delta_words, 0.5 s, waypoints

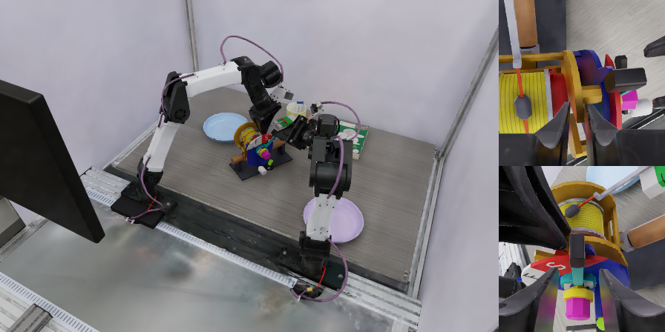R 111 807 1010, -62 15 77, 61 71 36, 32. L 53 815 1045, 38 92 1, 52 -21 -83, 8. Camera 1006, 0 69 73, 100 0 0

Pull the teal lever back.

R left 5 up 1 away 9 tipaway 0 close 2 L left 13 down 27 near 1 tipnear 1 ccw 1 tipleft 6 close 8
